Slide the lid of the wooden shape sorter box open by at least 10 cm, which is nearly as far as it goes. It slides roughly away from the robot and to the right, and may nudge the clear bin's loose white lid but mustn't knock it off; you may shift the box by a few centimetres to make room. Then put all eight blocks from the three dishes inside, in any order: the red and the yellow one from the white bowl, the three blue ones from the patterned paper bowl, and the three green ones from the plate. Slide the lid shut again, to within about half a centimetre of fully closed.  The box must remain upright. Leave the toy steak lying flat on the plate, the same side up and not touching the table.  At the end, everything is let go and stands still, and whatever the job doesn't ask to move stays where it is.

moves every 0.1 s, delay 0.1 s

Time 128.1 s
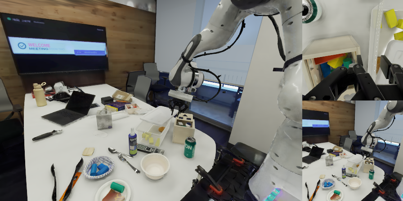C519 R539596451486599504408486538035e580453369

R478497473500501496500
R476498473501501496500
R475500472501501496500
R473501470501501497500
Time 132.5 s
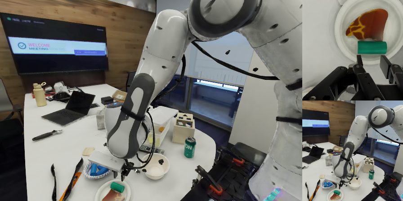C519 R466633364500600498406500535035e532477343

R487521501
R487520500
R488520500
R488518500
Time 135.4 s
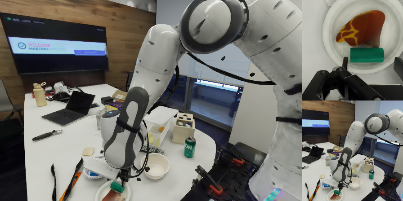C519 R462639364500600500407500536075e529483342

hold
hold
hold
hold
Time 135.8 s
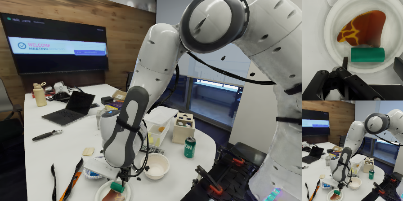C519 R462639364501600500407501536075e529483342

hold
hold
R499503499
R499507499
R499511500
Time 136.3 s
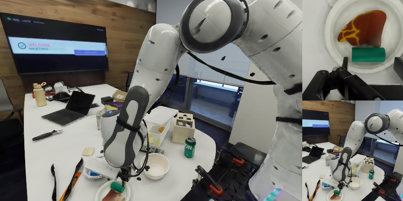C519 R463639363501600500407501536075e529483343

R499515500
R499517501
R497516501
R496517502
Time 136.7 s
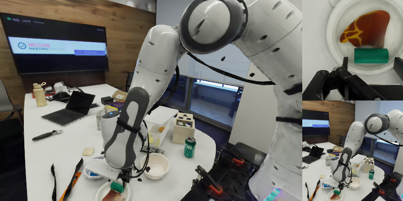C519 R464641363502600499407502536075e528484343

R494517502
R493518502
R492519503
R490517503
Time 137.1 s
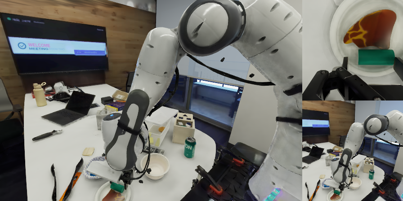C519 R466643363503600499407503536075e528485343

R489514503501500503500
R488512504501500503500
R489511504501500503500
R489511503501500503500
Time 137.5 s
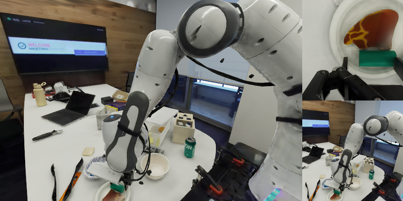C519 R465644363503600499407503536075e528486343

R489511503
R491511503
R495510501
R499509500
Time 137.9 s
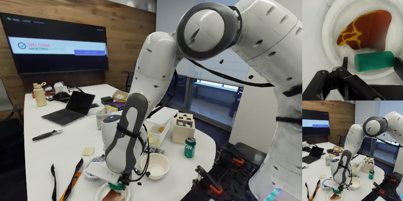C519 R462645364499600500407500536075e527488343

R503507499
R505504498
R501499499
R496493500
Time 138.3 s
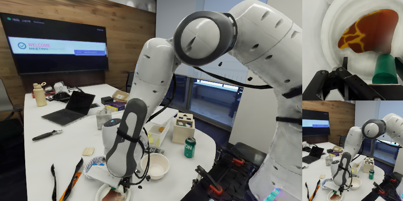C519 R464649363501600500407501536075e526490343

R496491501
R498492500
R500493500
R501494499
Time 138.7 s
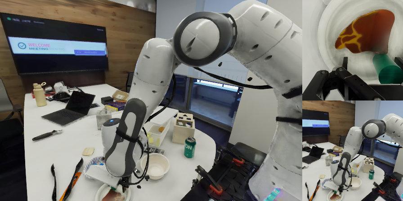C519 R462648364500600500407500537075e526490343

R502495499
R504496499
R505498499
R505499499
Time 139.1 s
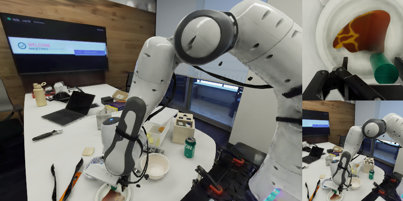C519 R462647364499600500407500537075e526490343

R504499499
R503499499
hold
hold
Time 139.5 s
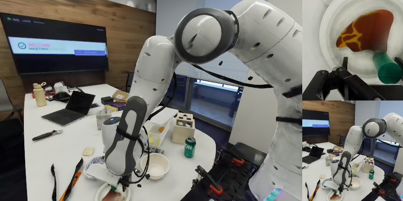C519 R463647363500600500407500537075e526489343

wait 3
R495494500
R491488499
R487483499
R484479500
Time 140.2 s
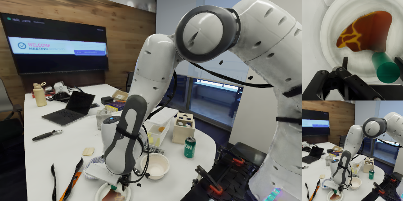C519 R461643363500600499407500536075e527487343

R487485501
R491492502
R495498503
R496502504
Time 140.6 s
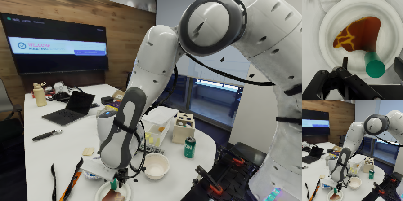C519 R459640362500600499407500536075e528485342

R497503504
R497503504
R496503504
R496503503
R496503502
R497504501
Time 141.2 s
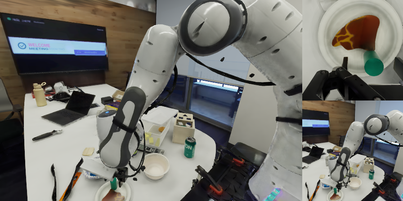C519 R459639363500600499407500536075e528485342

R499505501
R499504500
R500503501
hold
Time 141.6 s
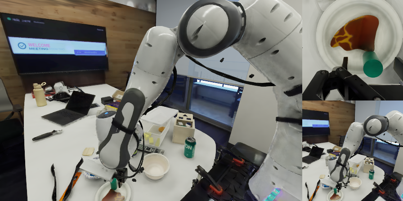C519 R459641363500600500407501536075e527486342

hold
hold
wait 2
R500499500500500500460
R500499500500500500460
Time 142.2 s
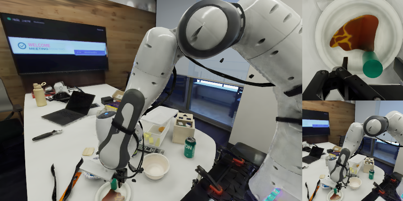C519 R458641363500600500407501537072e527486342

R500499500500500500460
R500499500500500500460
R500499500500500500460
R500499500500500500460
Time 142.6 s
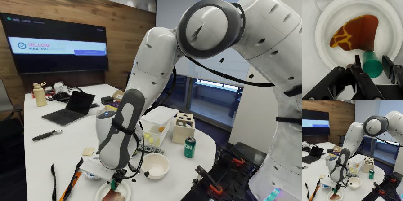C519 R458641363500600500407501537030e527486342

R500499500500500500470
R500499500500500500472
R500499500500500500472
R500499500500500500472
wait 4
R501488500
R500476500
R512462511500494500490
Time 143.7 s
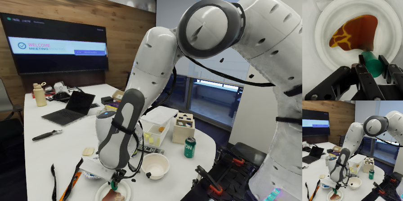C519 R457639363500600500407500537028e528484342

R526452522500488499490
R539455530500484499490
R546462534499483498490
R549469534499483498490
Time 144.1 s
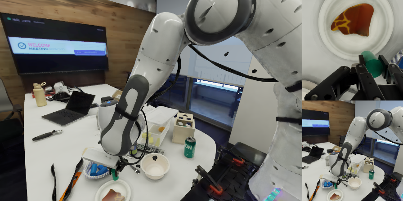C519 R462628371499600501404499528028e533477344

R538479521499486498490
R536482518498486499490
R534483517498485500490
R537482521498484500490
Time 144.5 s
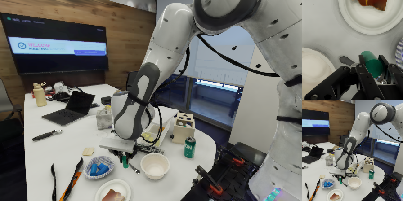C519 R473623381501600501401501515028e540470350

R530485517499487500490
R531484520499487501490
R531484521499485501490
R534483524499484501490
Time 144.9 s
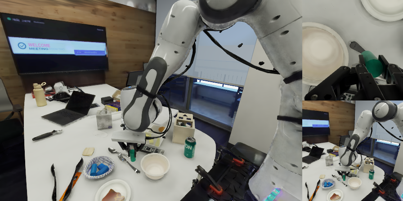C519 R480620388501600501400501506028e544466353

R528486519499487501490
R529485520499486501490
R530485521499485501490
R534484524499484501490
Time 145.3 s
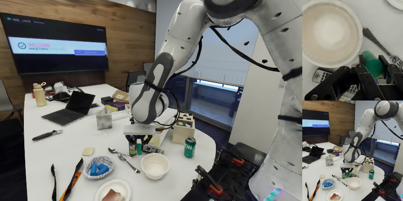C519 R487617396501600500400501495028e549463358

R528487518499487501490
R529486519499486501490
R530486520499485501490
R533485524499483501490
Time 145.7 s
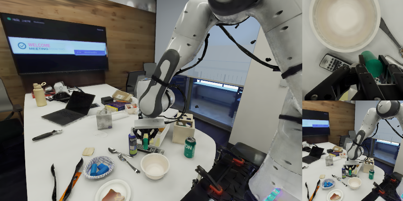C519 R496614406501600500402501483028e555461362

R527487518500487501490
R529487520500487501490
R530487521499485500490
R533486524499483500490
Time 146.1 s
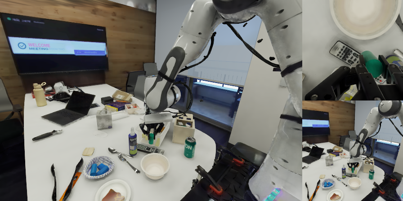C519 R503612413500600500403501474028e560459364

R527488518499486500490
R528488520499486500490
R529488521499485500490
R533487524499484500490
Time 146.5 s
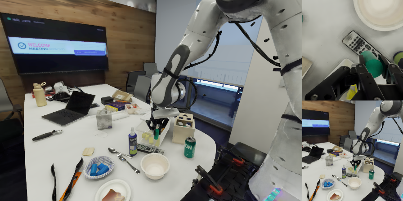C519 R511610421501600500407501463028e565458367

R527488519500487500490
R528488521500487500490
R528488522500485500490
R531488525499483500490
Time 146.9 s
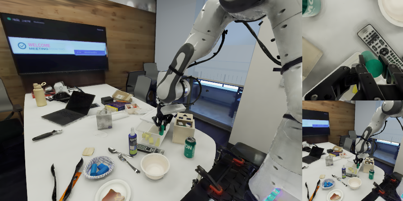C519 R520608429501600500411501454028e570457370

R525489520499486500490
R525489523499486500490
R525489526500485500490
R528489531500484500490
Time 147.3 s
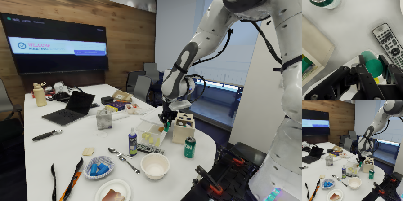C519 R528606436501600500417501444028e575456372

R522491524500487500490
R524491526499487500490
R524492527499485500490
R528491532499483501490
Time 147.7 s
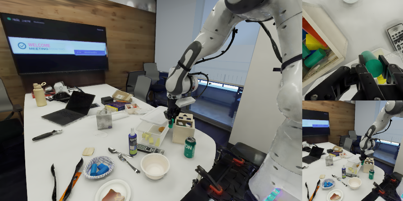C519 R536604444501600500423501436028e579456374

R522493526500486501490
R523495528500486501490
R524497529500485500490
R524498531499485500490
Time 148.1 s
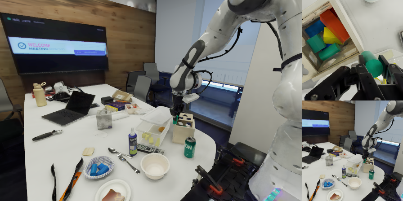C519 R544601452500600500431500427028e583456376

R520500527499487500490
R518503526499488500490
R514506523499489500490
R512507521500489500490
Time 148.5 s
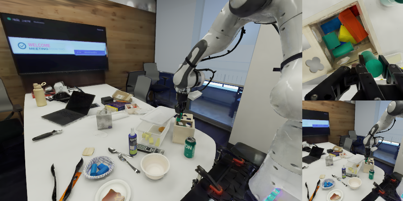C519 R552600459501600500438500421028e586458378

R510507519500490501490
R508506516500491501490
R507505514499492501490
R506504513499493500490
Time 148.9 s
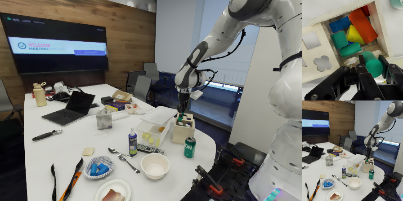C519 R555601463501600500443500418028e588459380

R505504512499493500490
R505504512500493500490
R505505512500493501490
R504505510500494501490
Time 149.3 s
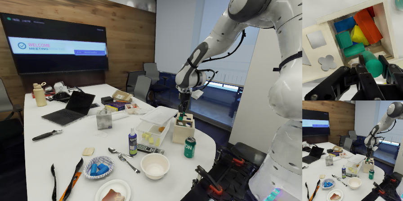C519 R557601465501600500445500416028e588460381

R502504508500495501490
R500504506500496500490
R499503505500496500490
R498503504500496500490
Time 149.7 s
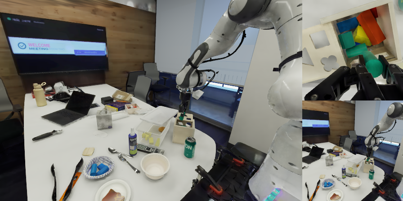C519 R558602466501600500446500416028e589461382

R499503504500497500490
R499503504
R500502503
R501501502
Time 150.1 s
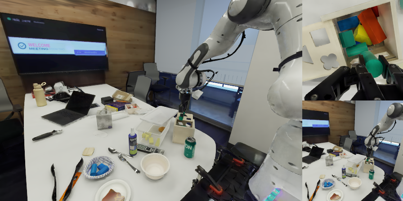C519 R557602467501600500448500414028e589461383

hold
hold
hold
hold
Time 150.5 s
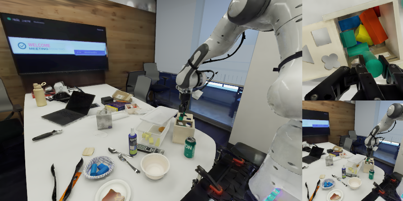C519 R557603467501600500449500414028e590462383

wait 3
R515501496504496498490
R529503492509491496490
R535504490511490495490
R535510488511491496490
R530513488510492496490
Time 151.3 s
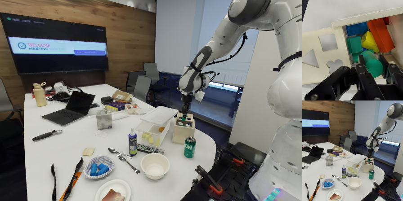C519 R566607467505600508457510410028e590461383

R520518490508495498490
R511523492505497499490
R504527494504499500490
R501529496503500500490
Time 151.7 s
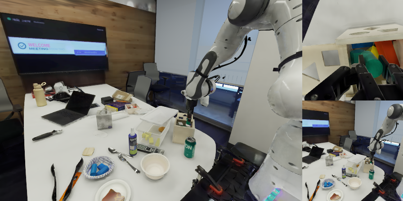C519 R571612465507599512461513409028e590463384

R500524498503501500490
R500520499503501500490
R500516501503502500490
R500514503503502500490
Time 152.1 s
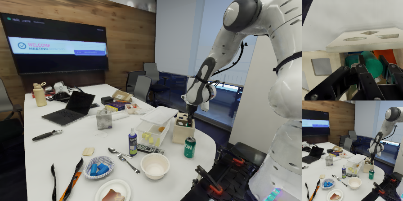C519 R571619462507599511462513408028e589466387

R500511504503502500490
R500510504503502501490
R500510504503502501490
R500510504504502500490
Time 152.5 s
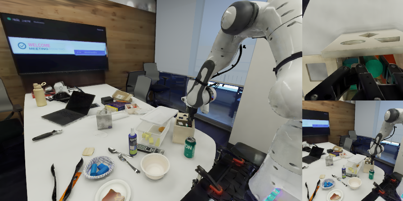C519 R572622462506599511462513408028e588468389

R500511503503502500490
R500508504503502500490
R499505504503502500490
R499502505504502500490
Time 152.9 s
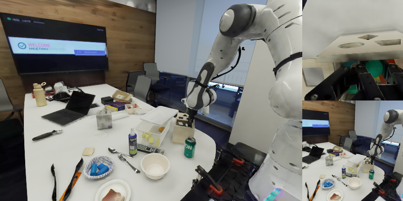C519 R572624462506599511462513408028e588469390

R499501505504502500490
R499501505503502500490
R499501504503501500490
R499501503
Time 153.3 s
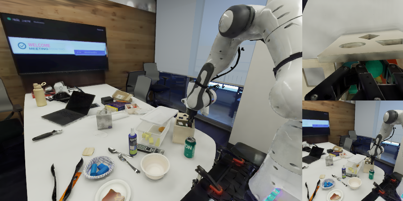C519 R572624462507599513461514409028e587470390

R499501502
hold
hold
hold
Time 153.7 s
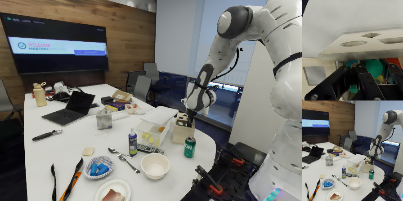C519 R571625463507599514461516409028e586470390

hold
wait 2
R500499499500500500514
R500499499500500500507
R500499499500500500507
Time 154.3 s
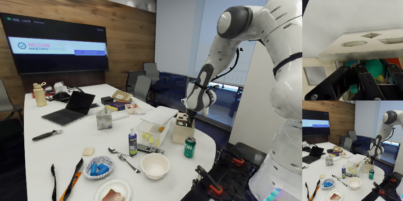C519 R572625463507599514461516409035e586470390

hold
hold
hold
hold
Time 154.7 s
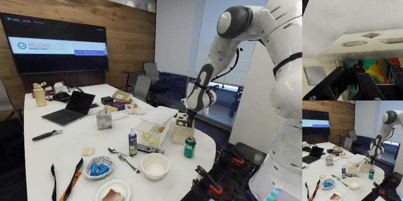C519 R572625463507599514461516409035e586469389

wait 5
R501486499
R501473499
R498452497499502501500
R496435493498504501500
R485426484497507501500
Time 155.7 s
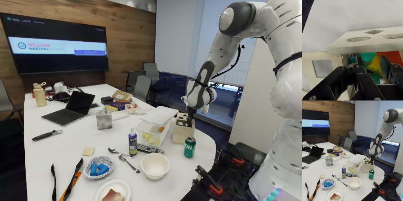C519 R571616465507598516461517410035e587465385

R475423476496510502500
R466438469496510502500
R462453465496509502500
R462467464496508502500
